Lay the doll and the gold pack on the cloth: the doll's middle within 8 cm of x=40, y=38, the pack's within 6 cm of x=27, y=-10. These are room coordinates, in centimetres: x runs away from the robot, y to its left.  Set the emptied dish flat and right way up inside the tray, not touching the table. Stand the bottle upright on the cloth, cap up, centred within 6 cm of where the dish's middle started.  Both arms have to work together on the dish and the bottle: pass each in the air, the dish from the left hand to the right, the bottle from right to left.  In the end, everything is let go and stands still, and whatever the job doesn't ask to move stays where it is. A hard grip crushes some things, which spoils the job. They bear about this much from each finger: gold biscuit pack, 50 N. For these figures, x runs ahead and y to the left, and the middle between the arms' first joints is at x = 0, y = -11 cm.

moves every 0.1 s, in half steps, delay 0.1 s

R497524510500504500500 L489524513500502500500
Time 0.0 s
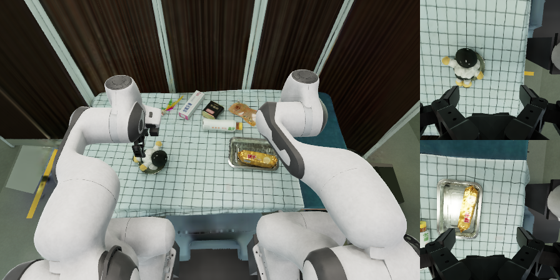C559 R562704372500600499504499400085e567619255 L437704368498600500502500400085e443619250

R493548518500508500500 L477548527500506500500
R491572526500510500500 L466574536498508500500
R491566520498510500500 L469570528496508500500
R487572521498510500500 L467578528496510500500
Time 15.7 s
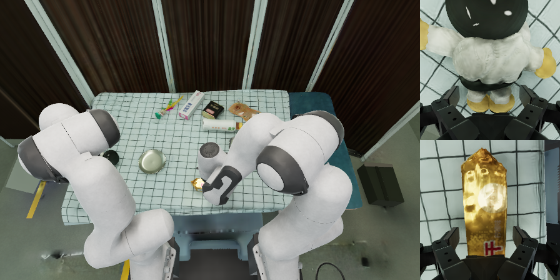C559 R499773355500600500488500401075e548618316 L359774376500600500556500417085e418626326

hold
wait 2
R502456502498502502500 L502470496
R502416504498506504500 L502442496
R505392512492512508500 L502412496498496500500
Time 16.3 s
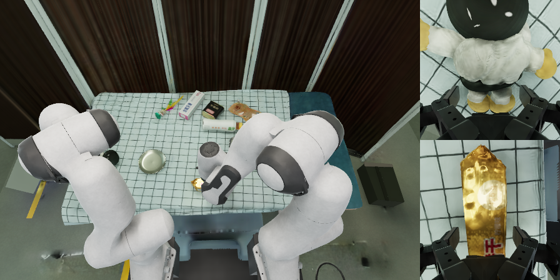C559 R497772355498600499486499401075e549617314 L358773376500600500556500417085e418626326

R513382521489518511500 L506392494498492498500
R517394527485524517494 L516386493496482496490
R515412529481528521494 L524390491496474494490
R515438529477530525492 L542416492494468494488
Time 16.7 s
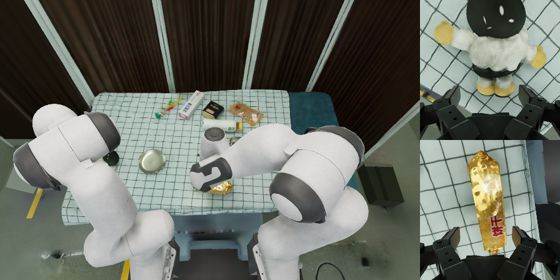C559 R496757359491599495474492404071e553613300 L357761378499600502559502419079e421621319

R510456531473532527500 L558442495494464494500
R506472532473532529494 L576468498492464494491
R502478532470534531500 L588486500492464494495
R496480532472534531494 L590492501490464493492
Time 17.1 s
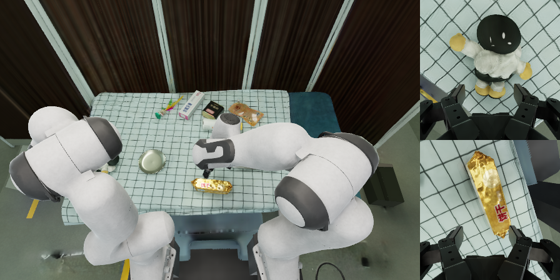C559 R498750365477597487457478412063e556612297 L363753380501600502571501430067e425618313

R492484534472534533500 L590494501490462493500
R488484535472532533493 L590492503492462496490
R488484537472532533500 L588490502492462496495
R488482539472534535494 L588488502494462496491
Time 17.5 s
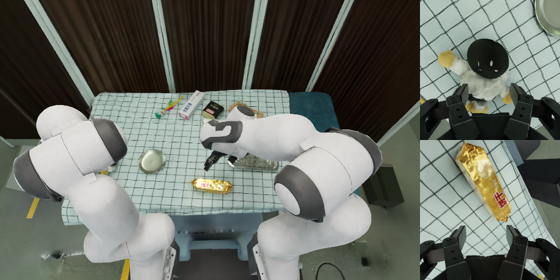C559 R499748370462591482444462426055e557613301 L375755383504600501583497444058e428617312

R486482541474534535500 L586488502494462496500
R486480541474534537494 L586488502494462496491
R486480541476534537500 L586488504494462496495
R486478543476534537493 L588488506494462496491
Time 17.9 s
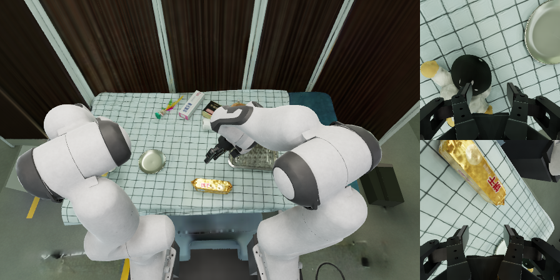C559 R499745376446582480437445445048e558613306 L386755386506600500591495459049e430616311

R486478543478534537500 L588490508496462496495
R486476545478534537493 L586498506496462496493
R486476545478536537500 L582508504496462496500
R486476545478536535494 L574528500498462496500
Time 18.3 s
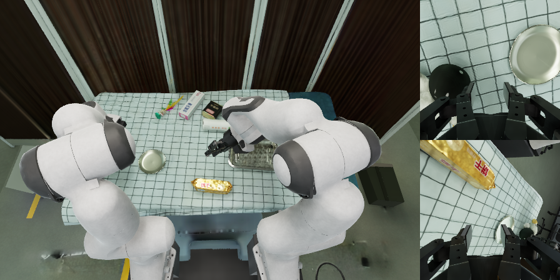C559 R499743382432571483437431465040e559614311 L398755389508600499597493475040e433616311

R486476543480534533500 L562540497498466496500
R484478535485526527500 L546542494498472498500
R484478531487522525500 L534544494496476500500
R485478527489520521500 L528540497496478500500
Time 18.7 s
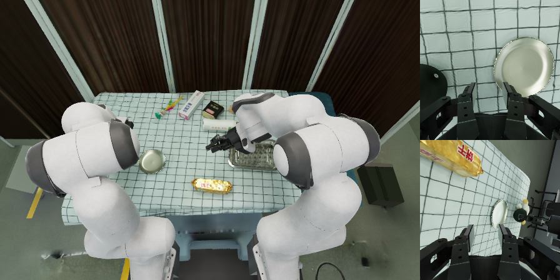C559 R499742387421561489441421482035e560615315 L407760389510599500599490489038e434616313

R485478525489518521500 L526534499498482500500
R487478523491516520500 L524530501498484500500
R489480521493514518500 L520524501498486500500
R489480519495510516500 L518520501498488502500
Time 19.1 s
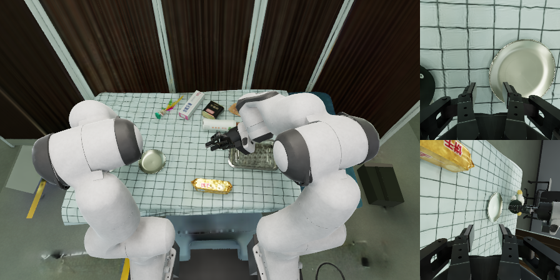C559 R498741389417556492445417491035e561616317 L410765389511599501599489496038e435618317

R489480519497510514495 L516516501498488502500
R489480519497510516495 L518516501498488502500
R489480519497510516500 L518518501498488500500
R489482517497508514500 L518516499498490500500
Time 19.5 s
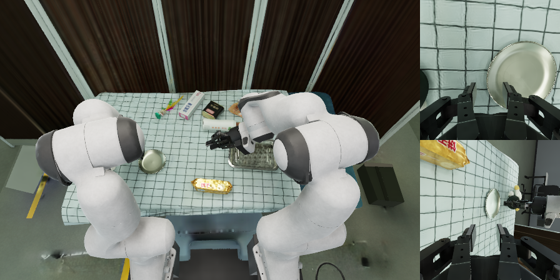C559 R498740390416553495447415495030e561616317 L411768389511599501599489500038e435619319

R491484516497506512500 L514512499498492500500
R489484513499504512500 L510506499498494502500
R489482511499504512500 L508502500
R489482511501504510500 L508500500
